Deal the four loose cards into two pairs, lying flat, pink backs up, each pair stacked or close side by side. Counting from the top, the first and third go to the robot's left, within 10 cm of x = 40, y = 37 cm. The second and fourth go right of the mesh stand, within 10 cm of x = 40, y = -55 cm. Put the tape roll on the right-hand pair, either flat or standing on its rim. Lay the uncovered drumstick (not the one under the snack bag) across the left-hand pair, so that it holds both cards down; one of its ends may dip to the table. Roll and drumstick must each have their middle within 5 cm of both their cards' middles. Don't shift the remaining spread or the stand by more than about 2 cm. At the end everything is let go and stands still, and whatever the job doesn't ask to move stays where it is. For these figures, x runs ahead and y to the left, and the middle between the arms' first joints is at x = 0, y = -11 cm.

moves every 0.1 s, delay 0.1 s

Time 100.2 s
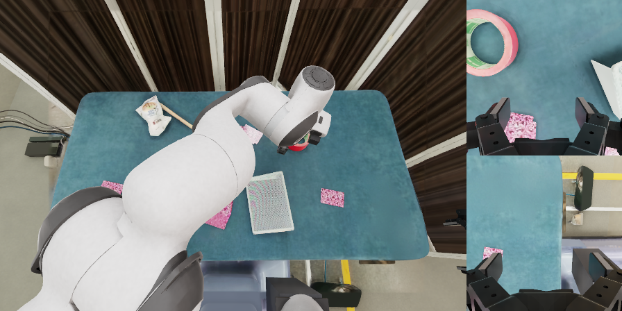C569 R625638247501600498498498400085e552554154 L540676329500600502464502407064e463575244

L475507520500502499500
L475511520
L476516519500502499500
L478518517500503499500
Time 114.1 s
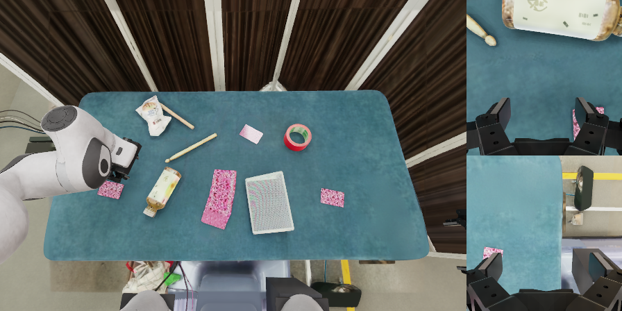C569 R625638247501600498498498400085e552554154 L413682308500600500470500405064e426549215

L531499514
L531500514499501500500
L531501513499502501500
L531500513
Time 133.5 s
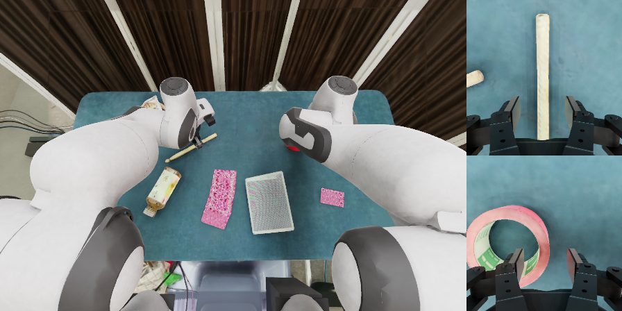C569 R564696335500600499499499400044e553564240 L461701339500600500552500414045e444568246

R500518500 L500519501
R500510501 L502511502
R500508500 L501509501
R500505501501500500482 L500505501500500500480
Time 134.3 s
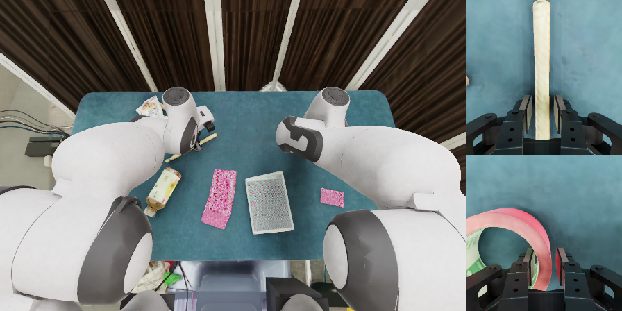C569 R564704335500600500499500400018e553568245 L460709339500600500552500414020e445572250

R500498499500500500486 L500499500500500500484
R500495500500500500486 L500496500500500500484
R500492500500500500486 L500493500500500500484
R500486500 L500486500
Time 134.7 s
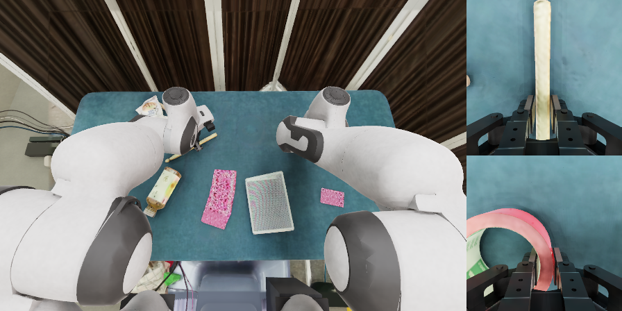C569 R564703335500600500499500400014e553567244 L460708339500600500552500414016e445571249

R501482500 L500482499
R501484499 L499484499
R501489499 L498490498
R500497499 L498497499
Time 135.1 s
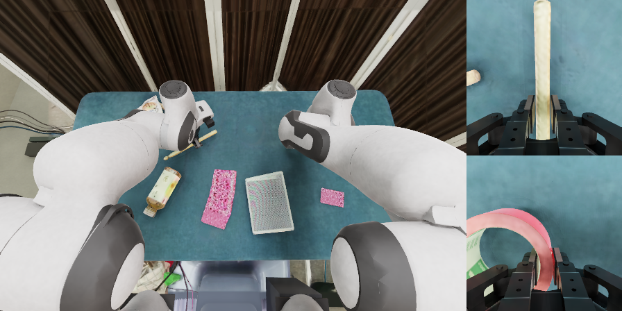C569 R564696335499600500499500400014e553564241 L460702339500600500552500414016e444569247

hold
hold
hold
hold
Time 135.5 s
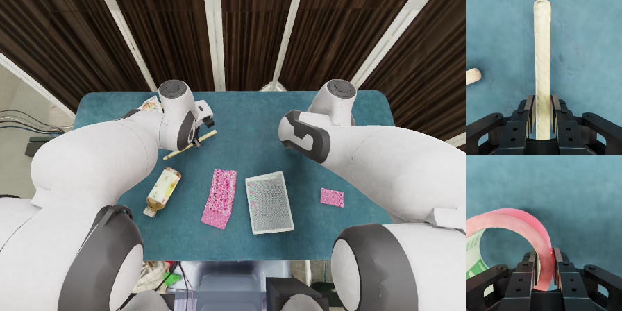C569 R563696335500600500499500400014e553564241 L460701339500600500552500414016e444568246

hold
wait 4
R503499495 L497496498500498500490
R505499490 L494492497
R510499478 L487482493500495500490
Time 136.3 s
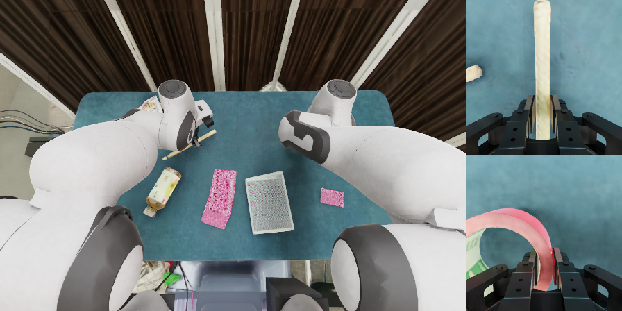C569 R564696334500600500498500400014e553563240 L459700339500600500553500415016e443567245

R513499472 L483477490500493500490
R516499467 L479475488500493500490
R516498469 L479477487500493500490
R514499469 L476481487500492500490
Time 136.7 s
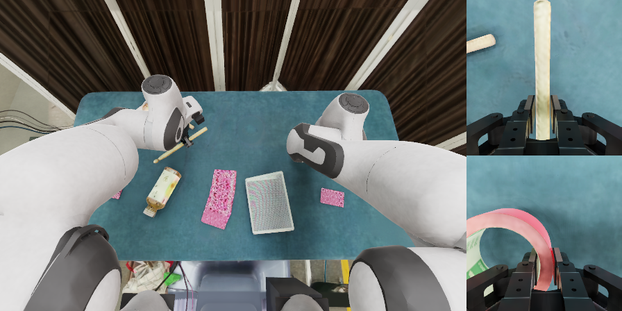C569 R570695323500600499498499400014e555559233 L452691335500600500561500421016e440561239

R514499469 L474484486500492500490
R515500469 L472488485500492500490
R516499469 L472491484500492500490
R515500469 L472495484500492500490
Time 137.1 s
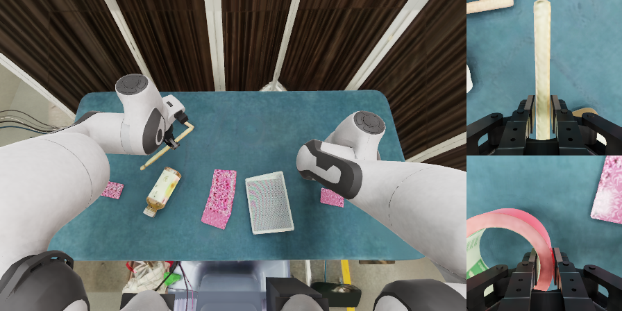C569 R576695310500600499498499400014e557555226 L441685329500600500571500429016e436556231

R514500469 L471497485500492500490
R514501469 L470499485500493500490
R516501469 L470500485500493500490
R516501469 L471500485501493500490
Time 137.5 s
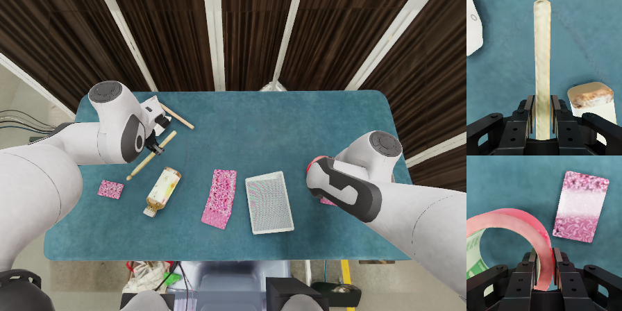C569 R582695297500600499498499400014e559551218 L428683322500600499579500438016e432553226

R515500469 L471500485501493500490
R515500469 L471502484501492500490
R515501469 L470503484500492500490
R514505472 L471506485500493500490
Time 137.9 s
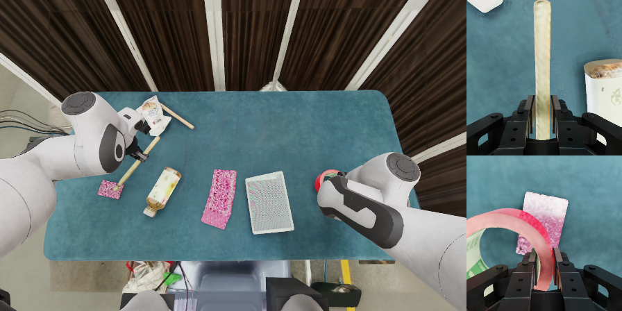C569 R588696284500600499498499400014e561549211 L416684315500600499585500448016e428551222

R512509475 L471507486501493500490
R507512486 L471509487501492500490
R503513496 L472510486501492500490
R500511503 L473512486500493500490
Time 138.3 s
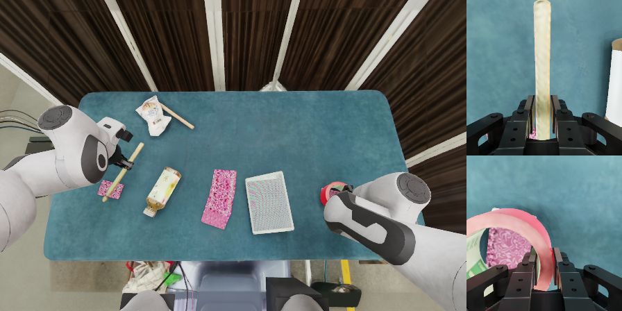C569 R592699275500600500498500400014e562549208 L403687309500600500591500458016e426551221

R500509503 L474514487501493500490
R500503502500500500514 L473517488500493500490
R500500501500500500508 L474518489501493500490
R500499501500500500526 L475519489500493500490
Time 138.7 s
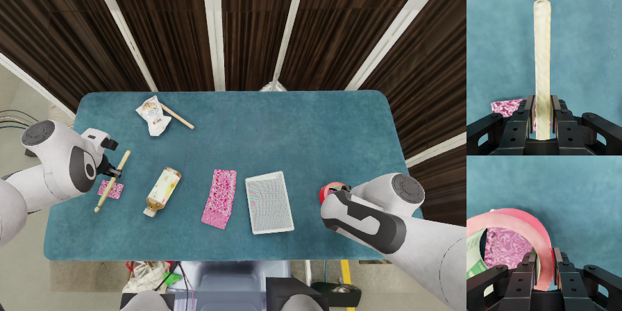C569 R592702275500600500498500400017e562550213 L392693303500600499595500469016e423552223

R500500500500500500519 L478517490501495500490
R500500500500500500515 L485512494500497500490
R500500500500500500506 L490511498501497500490
L493513498500497500490
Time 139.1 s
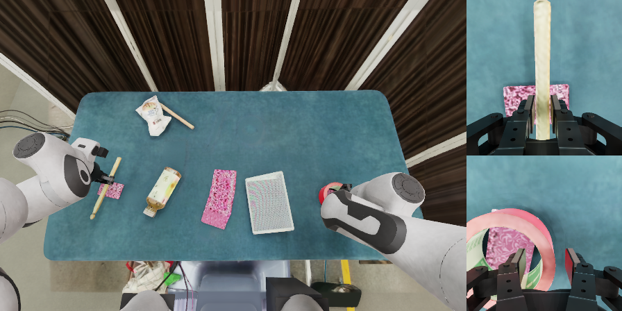C569 R592702276500600500498500400040e562550212 L384699299500600499597500476016e422554227

L492515498
L494512499501498500490
L497508502
L499508501
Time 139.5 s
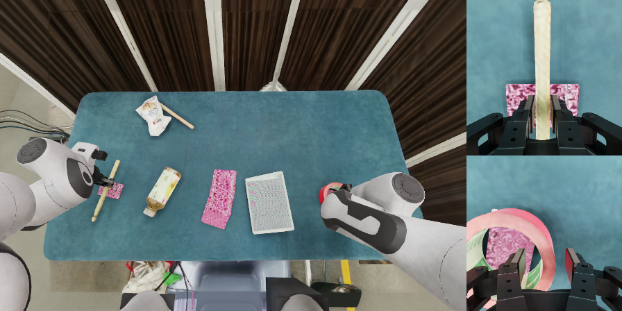C569 R592702276500600500498500400040e562550212 L382703297500600500598500479016e421556231

L500509501
L500506502
L499505503
L498506502
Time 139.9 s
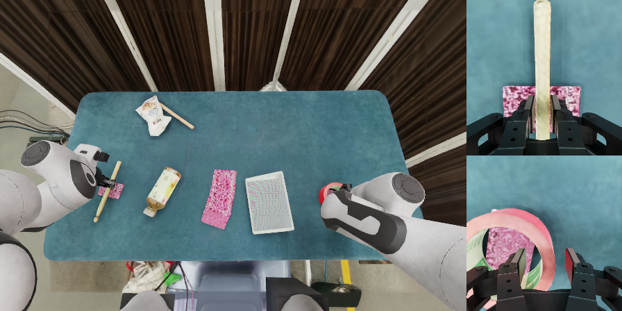C569 R592702276500600500498500400040e562550212 L382706297500600500598500479016e421557233

L499505502500500500514
L499503502500500500506
L500499503500500500519
L500499501500500500512
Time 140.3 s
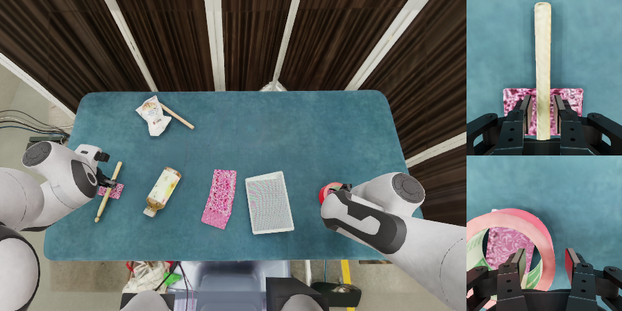C569 R592702276500600500498500400040e562550212 L382707298500600500598500479023e421558234

L500500500500500500511
hold
hold
hold
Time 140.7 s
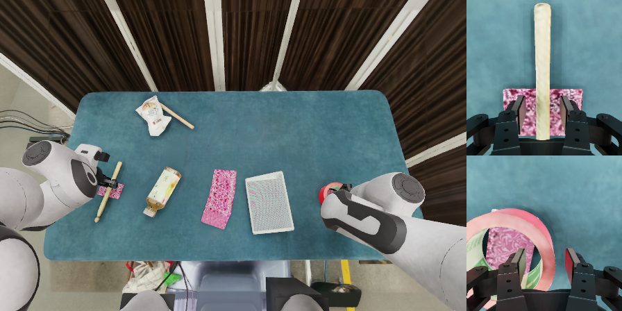C569 R592702276500600500498500400040e562550212 L382707298500600500598500479035e421558234

R500495500 L499495500
R500489500 L500490500
R500477499 L500477500
R500470498 L501470499
R500466498500500500540 L500465499500500500540
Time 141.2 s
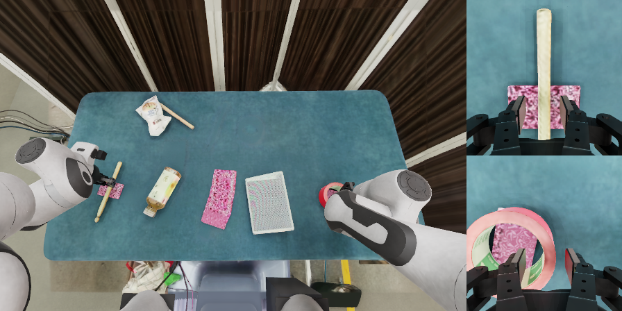C569 R592696276500600500499500400040e562548205 L382701298500600500598500479035e421555229

R500467498500500500540 L500467498499500500540
R500468499500500500540 L501468499499501500540
R499468499499500500533 L501467500499501500539
R499468500499500501525 L500467500500500500530
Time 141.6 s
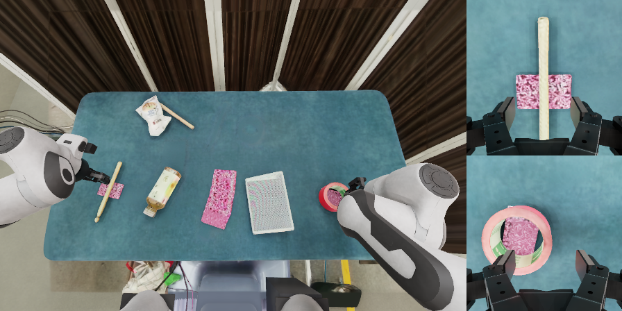C569 R592682276500600500499500400064e560546190 L382687298500600500598500479059e421550217

R499468500500500501516 L500468499500500500521
R500476500500500500508 L500477499500500500512
R499485498 L500484499
R499496499 L499495499
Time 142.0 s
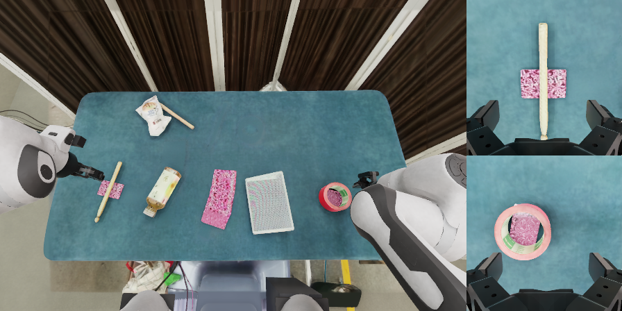C569 R592670276500600500499500400085e558547180 L382675298500600501598500479085e420548207

L500499500
hold
hold
hold
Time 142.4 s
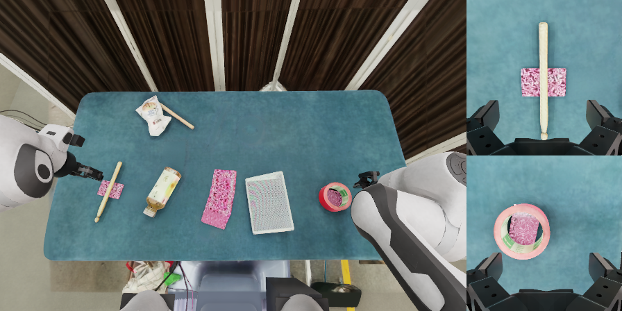C569 R592669276500600500499500400085e558547179 L382675298500600500598500479085e420548206

hold
hold
hold
hold
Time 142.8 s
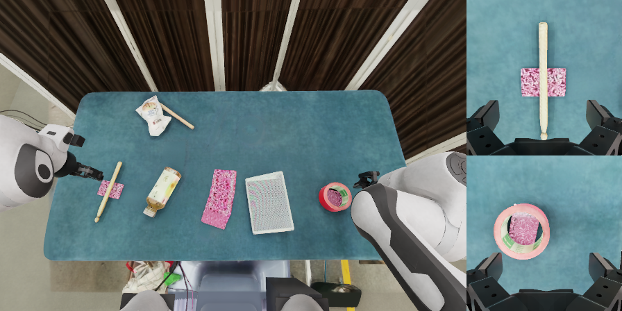C569 R592669275500600500499500400085e558547179 L382675298500600500598500479085e420548206

hold
hold
hold
hold
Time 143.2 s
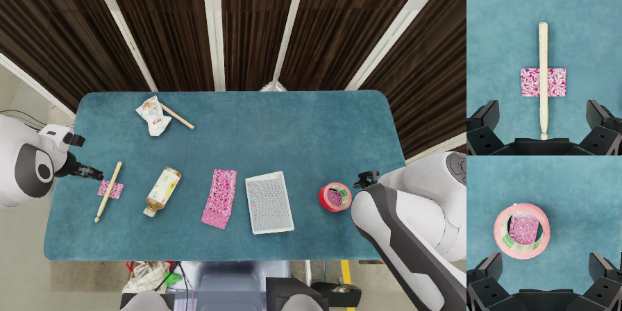C569 R592669276500600500499500400085e558547179 L382675298500600500598500479085e420548206

hold
hold
hold
hold
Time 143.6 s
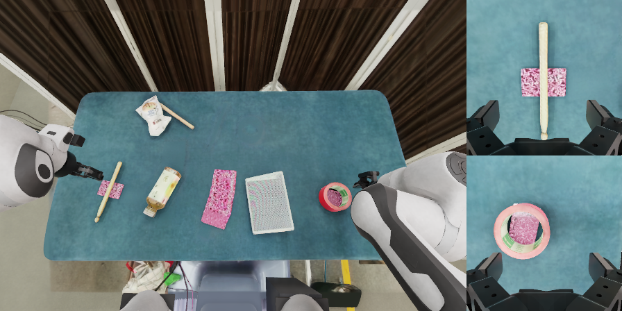C569 R592669276500600500499500400085e558547179 L382675298500600500598500479085e420548206

done
